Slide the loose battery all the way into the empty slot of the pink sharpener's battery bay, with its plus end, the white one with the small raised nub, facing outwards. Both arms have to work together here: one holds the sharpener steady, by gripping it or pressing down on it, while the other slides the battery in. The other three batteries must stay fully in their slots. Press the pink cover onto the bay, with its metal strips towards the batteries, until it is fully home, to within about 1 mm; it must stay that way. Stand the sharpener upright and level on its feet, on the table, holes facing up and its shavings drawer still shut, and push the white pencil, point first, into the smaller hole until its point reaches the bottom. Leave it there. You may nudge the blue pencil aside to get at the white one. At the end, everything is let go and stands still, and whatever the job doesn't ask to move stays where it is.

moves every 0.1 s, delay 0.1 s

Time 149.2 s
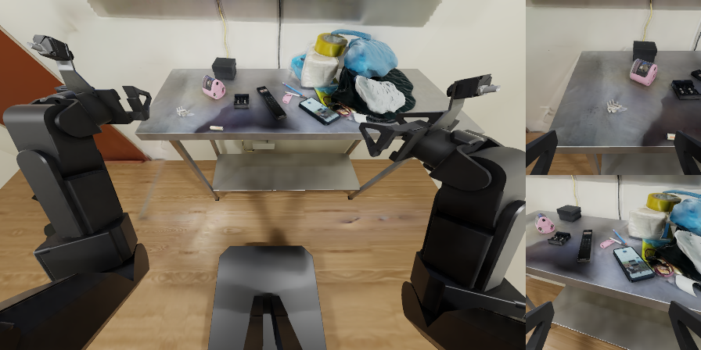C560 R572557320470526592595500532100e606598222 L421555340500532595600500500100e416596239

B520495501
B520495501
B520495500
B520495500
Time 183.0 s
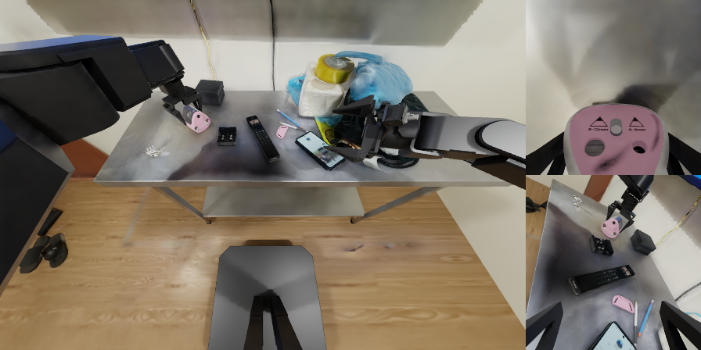C560 R540565320413527541521446581084e641537255 L430603375510599496560498580079e421528309

R503508495 L500505496499500500520
R502508495 L500493503
R502508495 L500490505
R502508495 L500490505
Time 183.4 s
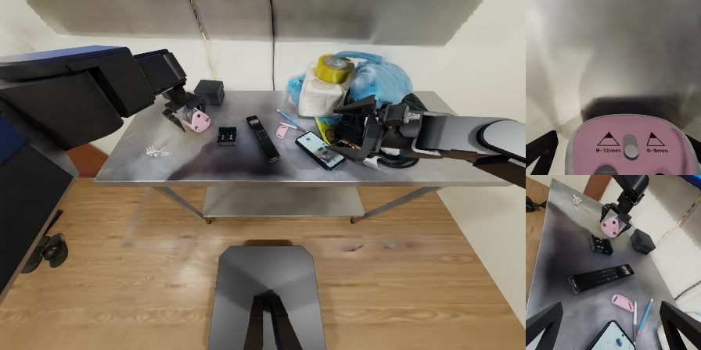C560 R540565320413527541521446581084e641537254 L430608372510599493560500580099e421530309

R502507495 L499491504
R500505495 L499492504
R499503496 L499495502
R499502497 L499498501
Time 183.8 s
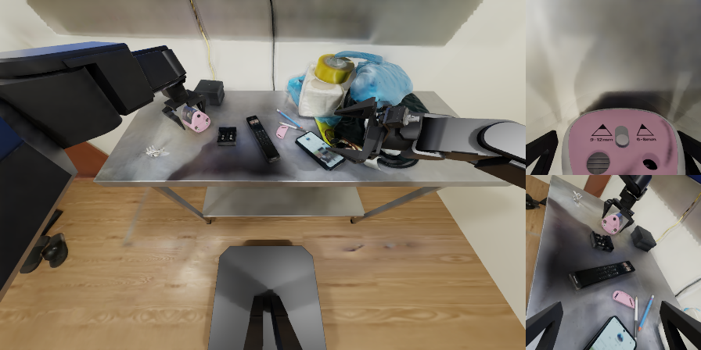C560 R541567320414529542521446582084e642537254 L431605373510599494561499579099e421529309

R499502497
R499501498
R499501498
R499500498
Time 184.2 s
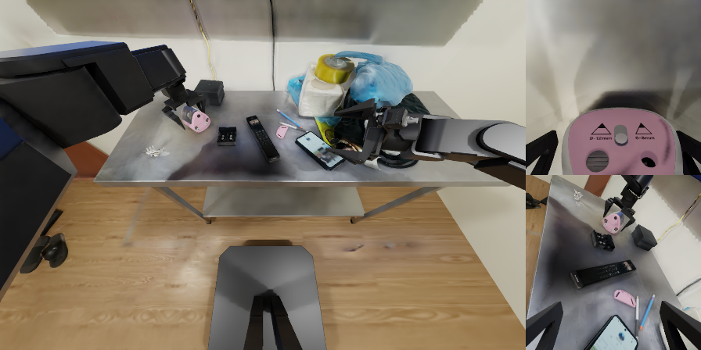C560 R541567320414529541521447582084e642537254 L431605373510599494561499579099e421529309

hold
hold
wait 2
R505498499502498500500 L499493500
R510497498503497500500 L499486500
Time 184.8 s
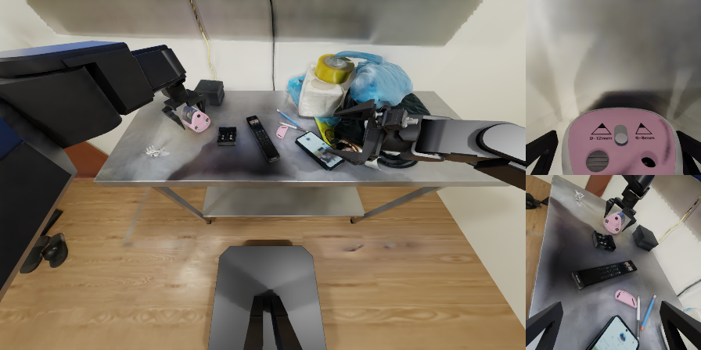C560 R540567319413528539519446582084e642536253 L431605373510599494560499580099e421528309

R521497499504496499500 L500473501
R526495499506495499500 L499465500
R525497506505499499500 L498471500
R521496508504500499500 L507475498502506502460
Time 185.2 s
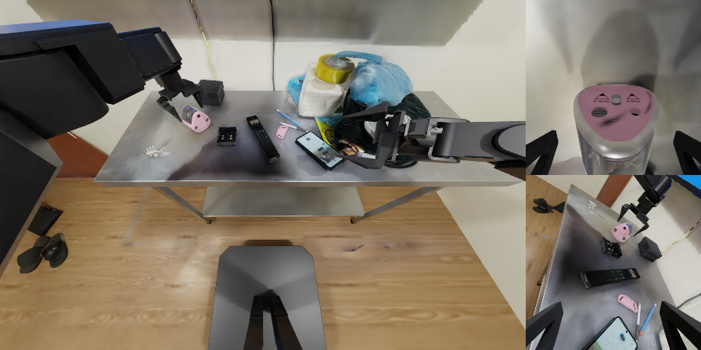C560 R547566315410527534512441579084e644532249 L431593374510599495560497580099e419522308

R517496505504498500500 L514476494502509503460
R514497507 L513483495502507502463
R509498510501503499500 L519487496504510503483
R504498507 L526494492505513504500
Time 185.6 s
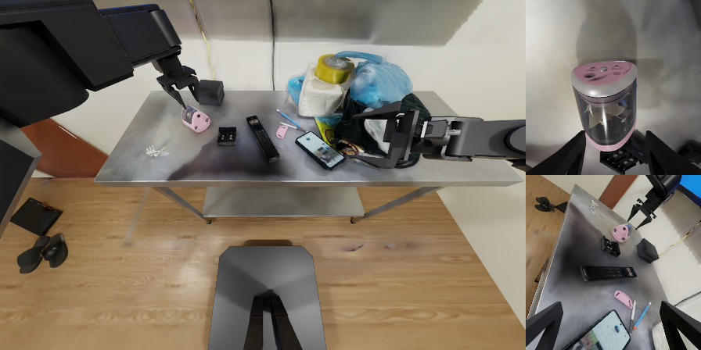C560 R551566315409526532509438578084e645530246 L436586373506600498568497574047e417517307

R503496506 L525496491503511502500
R503496506 L528494492504512502500
R503496506 L530492493506514504500
R502498505 L528492493504513502500
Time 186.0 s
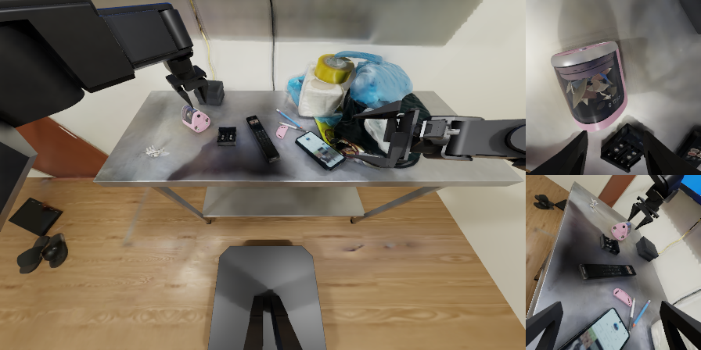C560 R551566316409526532510438578084e645530246 L446584370500600504579498562047e416517307

R501499504 L530492493504513502500
R500499502 L533492494506514504500
R501499501 L531494493504513502500
L536493492504514502500
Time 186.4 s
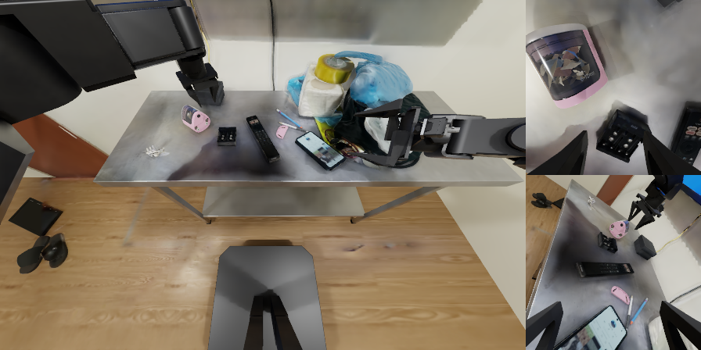C560 R552565316409526533510438577084e645530246 L456581368498600510587497549047e417515307

L536492492505515504500
L532493493504513503500
L535496492503514503500
L535500492504515503500
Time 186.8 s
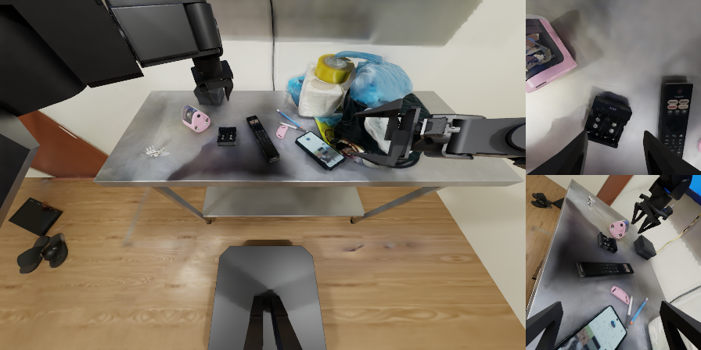C560 R552565316409526533510438577084e645530246 L466579366496599516594498535047e421514309

L531500492503513502500
L535502490501514501500
L535505492501515501500
L533505492501514501500
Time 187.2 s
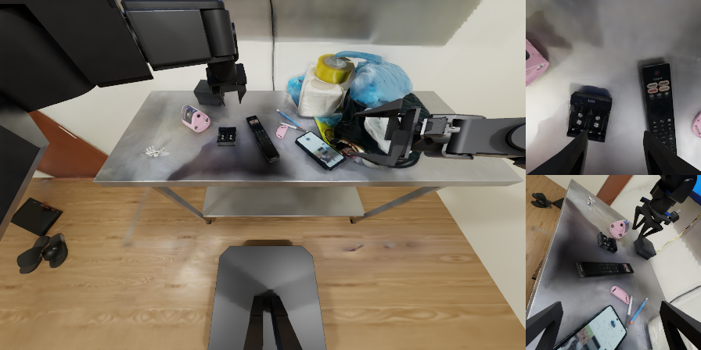C560 R552565317409526533510438577084e645530246 L478579364498598520599499517047e426513310

L534507490500514501500
L535509491500515501500
L532508491500513501500
L534509489499514500500
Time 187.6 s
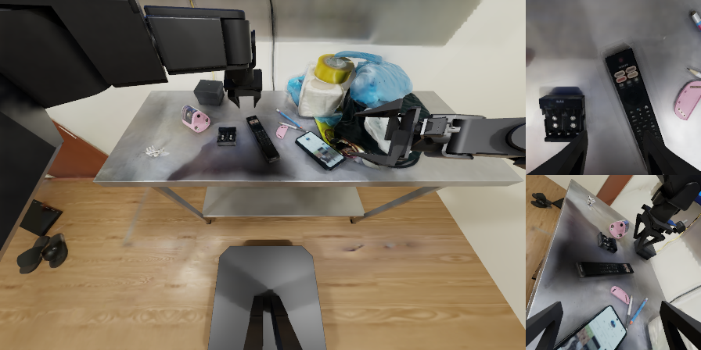C560 R552565317409526533510438577084e645530246 L490580362501598521600499499047e432514312

L535511489499516500500e518511505
L531510490499513501500e518511505
L535515487497512500500
L537515489498514500500
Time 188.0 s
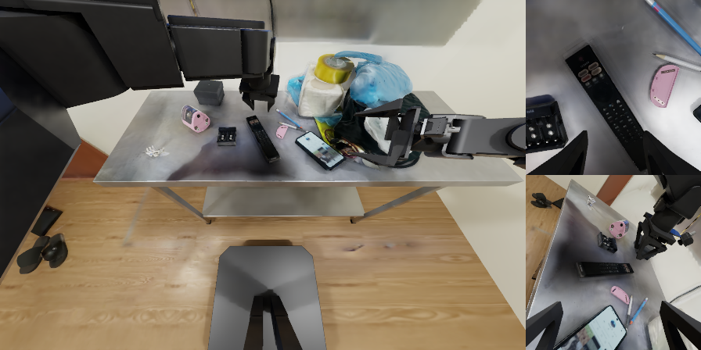C560 R552565317409526533510438577084e645530246 L502582359505598521598499480047e438515314

L530512492499511500500
L523518495499508501500
L518523499499507501500
L516523499499506501500
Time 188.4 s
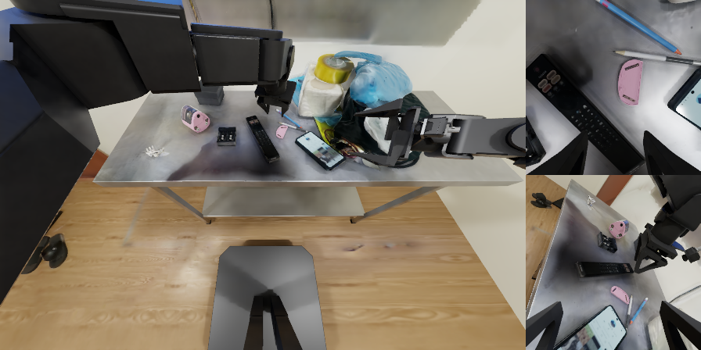C560 R552565317409526533510438577084e645530246 L512586358508598520594499466047e444517315

L510521500499503500500
L505519503
L504518503
L505517501
